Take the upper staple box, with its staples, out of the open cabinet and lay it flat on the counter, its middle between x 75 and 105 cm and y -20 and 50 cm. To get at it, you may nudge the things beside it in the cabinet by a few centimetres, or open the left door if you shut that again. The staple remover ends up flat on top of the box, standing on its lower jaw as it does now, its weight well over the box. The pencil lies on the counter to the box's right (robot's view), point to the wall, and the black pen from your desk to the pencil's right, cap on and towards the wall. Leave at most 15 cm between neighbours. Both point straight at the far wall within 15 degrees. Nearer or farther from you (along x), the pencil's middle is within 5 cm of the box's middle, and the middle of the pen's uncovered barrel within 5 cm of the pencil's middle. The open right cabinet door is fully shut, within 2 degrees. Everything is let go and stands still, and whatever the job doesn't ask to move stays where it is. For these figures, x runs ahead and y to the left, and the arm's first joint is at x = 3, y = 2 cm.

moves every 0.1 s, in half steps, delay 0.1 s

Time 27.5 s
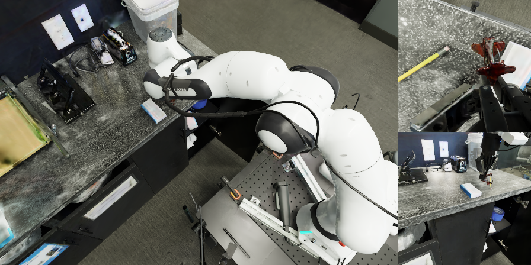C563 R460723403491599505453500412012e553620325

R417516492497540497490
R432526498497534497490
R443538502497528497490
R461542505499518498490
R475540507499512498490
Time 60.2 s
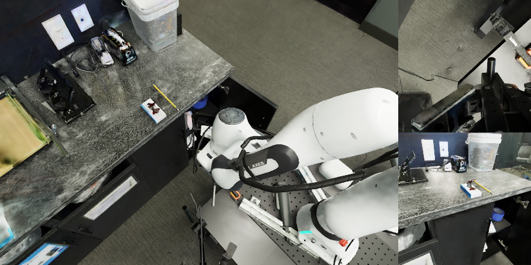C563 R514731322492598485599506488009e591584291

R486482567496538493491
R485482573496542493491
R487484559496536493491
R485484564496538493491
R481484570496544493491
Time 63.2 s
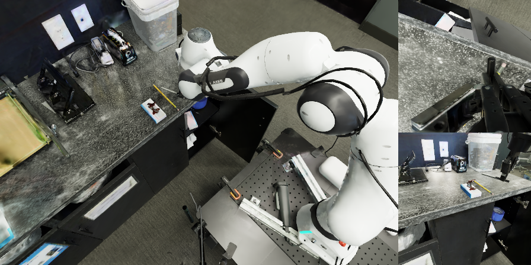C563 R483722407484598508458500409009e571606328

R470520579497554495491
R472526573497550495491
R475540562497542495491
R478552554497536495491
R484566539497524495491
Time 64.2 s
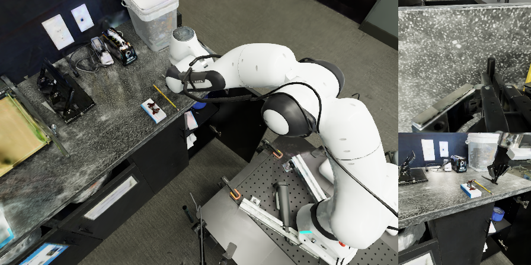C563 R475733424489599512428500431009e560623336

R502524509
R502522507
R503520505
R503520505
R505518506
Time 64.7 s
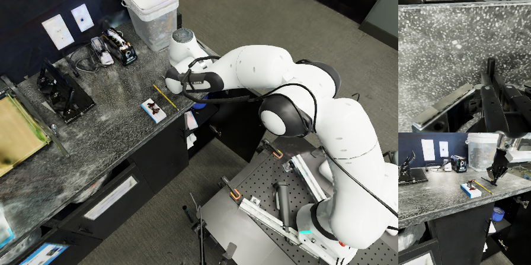C563 R475735424489599512428500431009e559625337

R505518506
R505516504500504500514
R505516504500504500513
R503514503498504499513
R503510503498502499505
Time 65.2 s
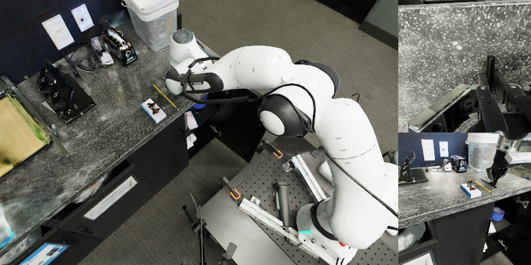C563 R475737425489599512427500432019e559626337

R501470502
R502430501
R502404499
R509392492
R513416485
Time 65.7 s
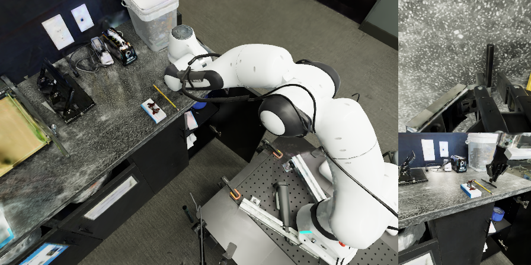C563 R474731427488598513426500432022e559625337

R515448484
R516478482
R514494481495500496500
R514498481
R514498481
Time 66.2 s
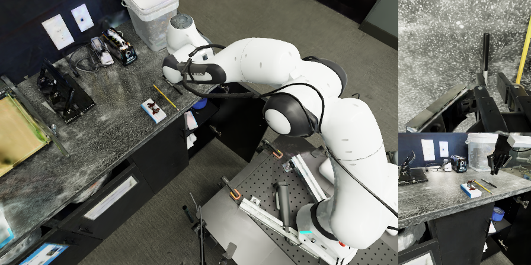C563 R474723427488598513426500432022e561622335

R511496483
R510494486
R507492490
R504492493
R502494494
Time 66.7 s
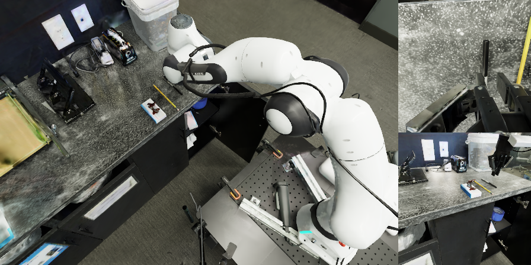C563 R475723425490599511426500432022e561621335

hold
hold
hold
R499502504
R497502503
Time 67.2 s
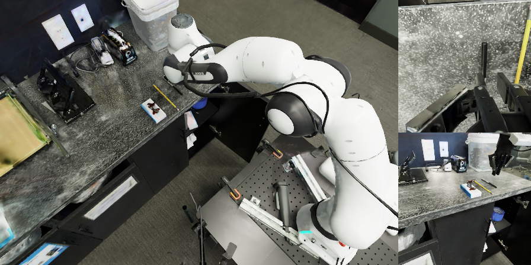C563 R476722425490599511426500433022e562619334

R497502503
R497502503
R497502503
R497502503
R497502503
R527506508502494501500
R554508514502486501500
R561508514501486502500
R577506515501484504500
R586502511501480504500
R594502507501478504500
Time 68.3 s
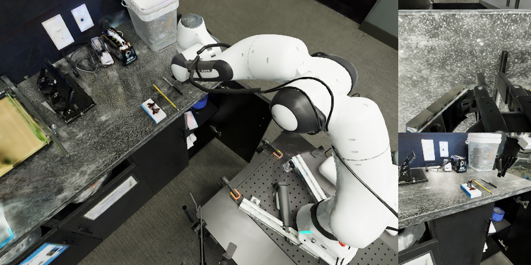C563 R485725428490599511430501428022e565618335

R570498498501482504500
R570498496501482504493
R571498494502480507493
R582500497502476507495
R566498497503482505500
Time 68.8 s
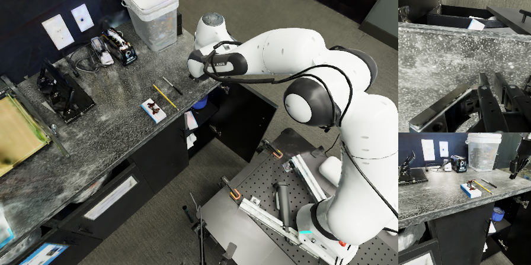C563 R499726431488599510439500421015e572613336

R569498500503482505500
R569498500503480505500
R579500501502476507500
R563498500503482505500
R566496503503482505495
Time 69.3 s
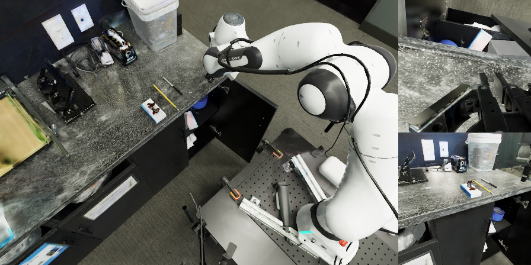C563 R514728433485599508448500415015e579609337

R568496504503480505495
R576498504502476507500
R560496503503482505500
R565496505505482506500
R567496505505480506500
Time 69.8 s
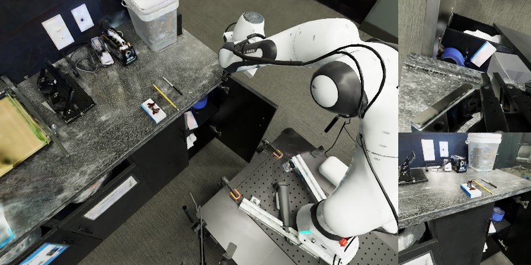C563 R529730435483598506457499410010e586607338

R575498508505478506500
R559496505505482506500
R562496508505482506495e549490504
R564496509505480506495
R576498510505478506500
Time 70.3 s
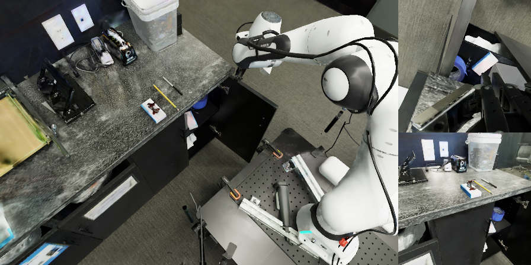C563 R542732437481598505467498406007e592606340

R560496510505482504500
R564496509503482503500
R564496509503480505500
R574496510503476505490
R557494506501482504495
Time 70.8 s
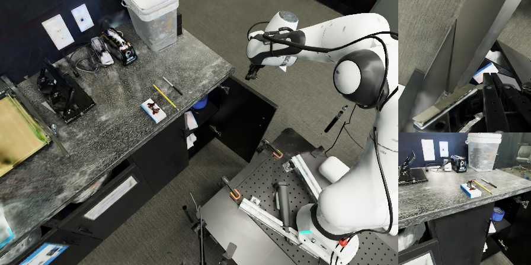C563 R556733440479598504477499403005e599606341

R559506505501482504496
R559518505501482504500
R565528505501480504500
R548524506501484504500
R536542505501488504500
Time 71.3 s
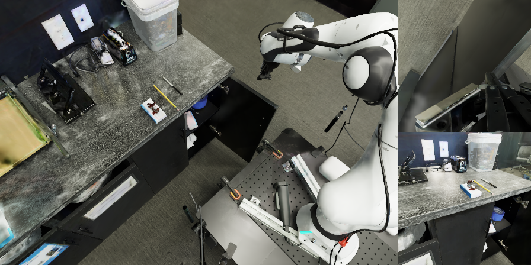C563 R571736440478598503487500401000e605607342

R525558501501492504500
R523574501503492505500
R515560507503494505500
R507564498505496506500
R498568491505500506500
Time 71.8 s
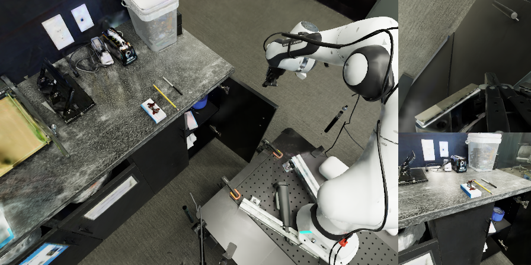C563 R578747438478597500491498400000e609611346

R494572486505500506500
R472554469505504506500
R453532455506506508500
R436510443506508508500
R449496455506506508500
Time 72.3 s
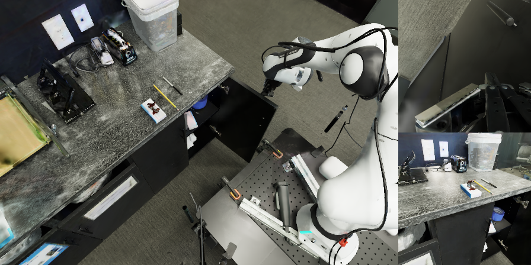C563 R575759433476597501489498401000e609615349

R441496447503510509500
R434500441505516510500
R427502436505522512500
R443502447503518509500
R436508449503518509500
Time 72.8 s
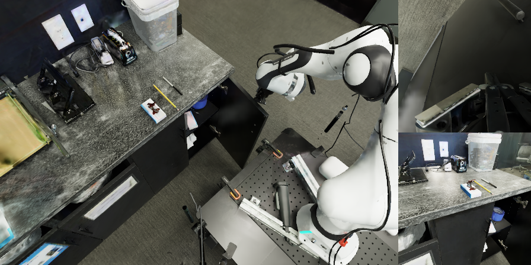C563 R565758424470595506481500402000e608612347

R431512450503522511500
R424516448502526513500
R440516457501520511500
R430522462501518511500
R423524471503520511500
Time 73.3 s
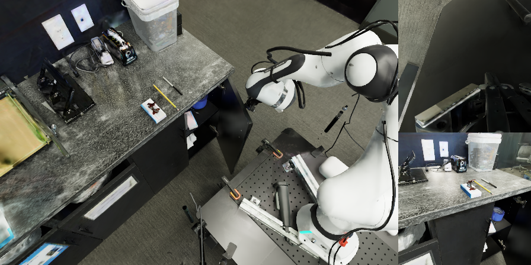C563 R553759416466593512469501405000e607612347

R409528475504524514500
R426524482503520511500
R418518494504522514500
R412510509506524514500
R399506516508528515500
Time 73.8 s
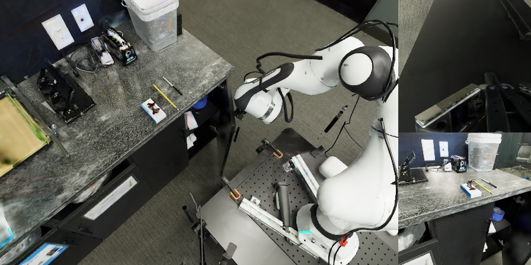C563 R541764410463591517459500409000e606617351

R413502520506522514500
R406506528506522514500
R401508537508524515500
R393510545510528516500
R386512552510530516500
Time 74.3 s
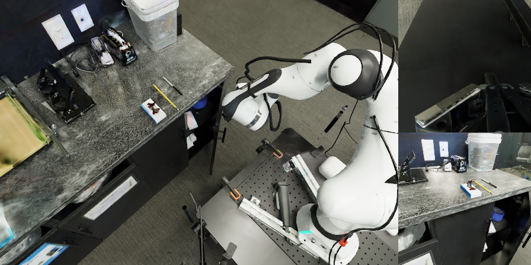C563 R528767410461589524449501414000e602626356

R385514557509530517500
R392514562509528517500
R401512564510526516500e437572515
R423508561509524513500e445558509
R439504557509520511500
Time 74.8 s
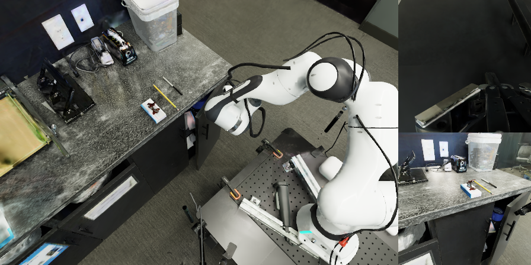C563 R512770415459585533437500422000e593637359

R453500553510516509500
R462498551508514509500
R469498547508512509500
R472496544508510507500
R473494540507508506500e472512496
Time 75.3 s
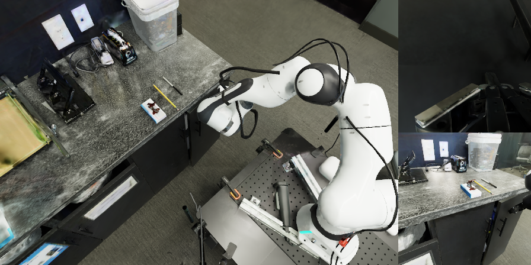C563 R506772419459583537432500426000e587642360

R474492538507508506500e471506493
R475490534505506506500
R476486530505504506500
R477484527503504505500
R480482525503502505500
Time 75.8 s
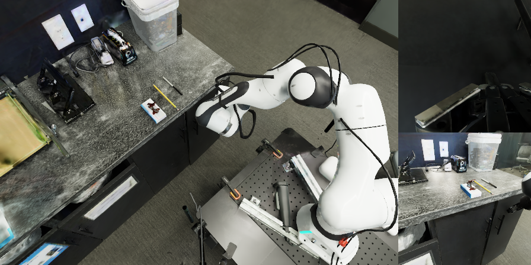C563 R504774421459582540431501428000e584644359

R501472504501502504517
R522460484501502502517
R531446474498502501536
R534434469496502499526
R533416468491502495540e497386453
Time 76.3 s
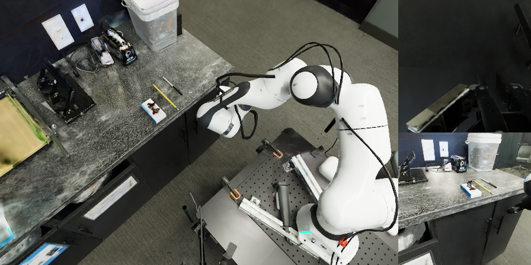C563 R507772420460583540430501428024e585641358

R531406467488502490536e477364430
R531402465485502487540
R529398465483502487540
R517416472488502490533
R508438479493502496523
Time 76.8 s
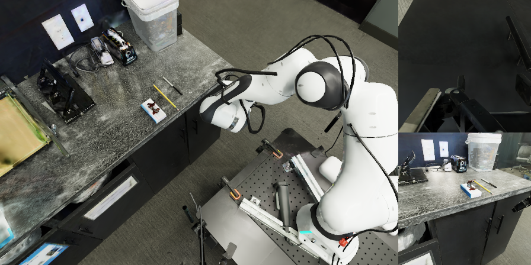C563 R513762415467588533430501428070e581624350

R505462485496502499514
R503484489496502501505
R504492495
R499490498
R494488498
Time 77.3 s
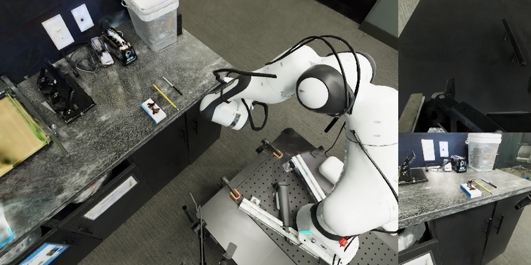C563 R514757413469589532430501429089e579617344

R492486498
R494490498
R497494497
hold
hold
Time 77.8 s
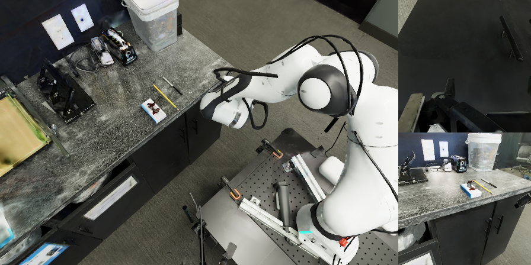C563 R513755413468589531430500429089e579616343

hold
hold
R499502504
R499502504
R499502504
R499502504
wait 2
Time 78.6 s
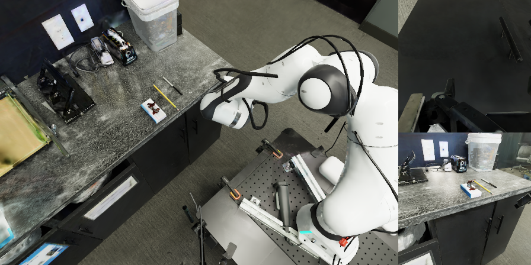C563 R514755412468589531430500429089e579616343

R491522510505500504473
R484542518508500509473
R477560527513502512460
R475574536514504515460
R473576542514504517460
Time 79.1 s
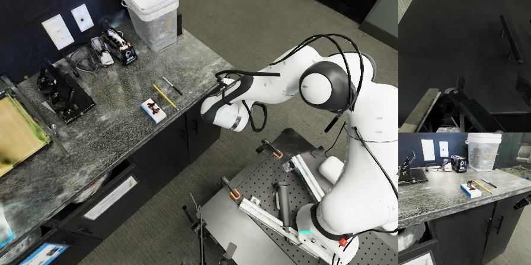C563 R512759413465588534431501427062e582621348

R470572543514506517460
R474550538511506514463
R477536535509506511463
R475522534508506509473
R472510538508506507482e487538509
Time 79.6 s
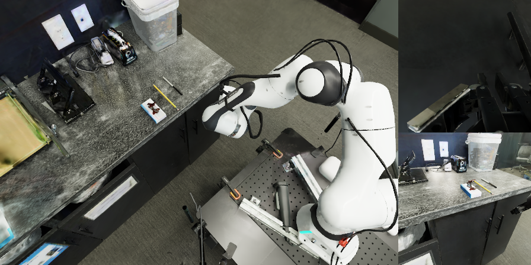C563 R509770417460584537431500427013e587636358

R470506537507504506492
R475504534507504504500
R479506529506504502500
R482508526504504501500
R484508525
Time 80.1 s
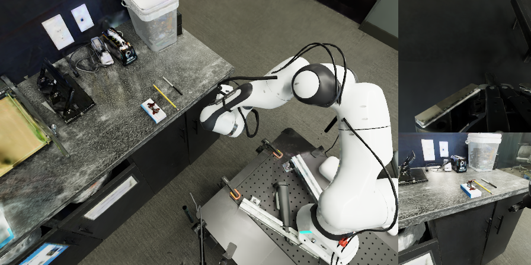C563 R505770420458582540431500427000e585640359

R487508523
R487508521
R490508520
R490508520
R490508520
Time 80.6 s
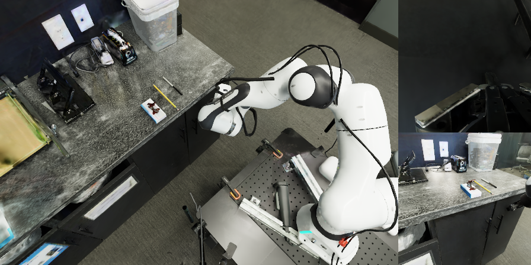C563 R503770422458581540431500427000e583641358

R492508519e478508496
R493508517e479506494
R493506517
R492500514
R492498514
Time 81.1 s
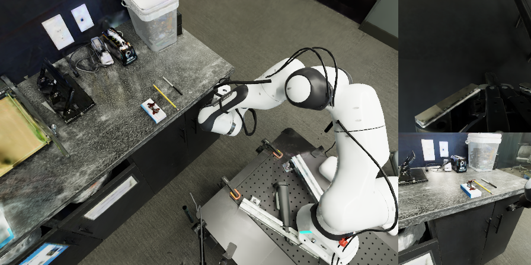C563 R503772423458582540431500428000e582641358

R492496514
R492496514
R492496514
R492494514
R492494514
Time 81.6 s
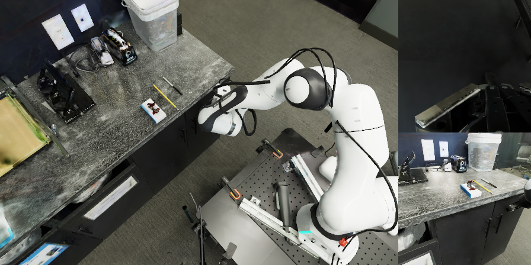C563 R503772423459582540430500428000e581641357

R492494514
R492494514
R492494514
R492494514
R492494514
R509488497502502501514
R527482479502502501507
R536472471500502500518
R542464463499502498509
R544454457493500494533
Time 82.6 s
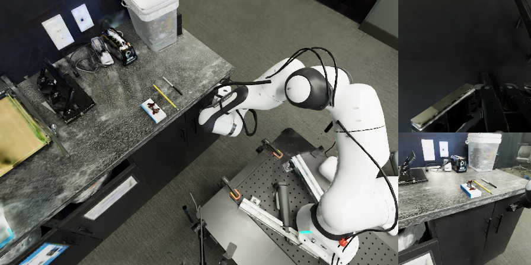C563 R504771422459582541430500429014e582640357

R543444454490500491524
R544436451487500488540
R547432449484500485539
R549432448484500483540
R549434448486500483540
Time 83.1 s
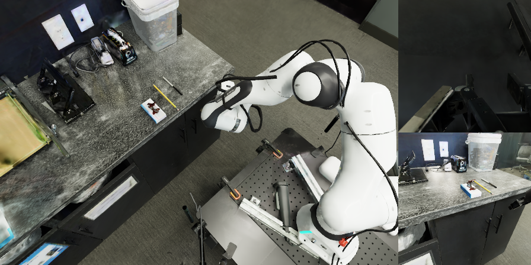C563 R508763419462585536430499429051e582628353

R542452452489500486533
R537472459493500489524
R534492464494500492514
R532506470495502494505
R529510473495502494500
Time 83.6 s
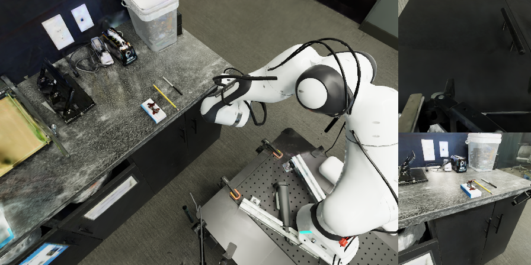C563 R510754416466588533430500428089e578617344

R524510474
R518504480
R510498486
R504496493
R502496499
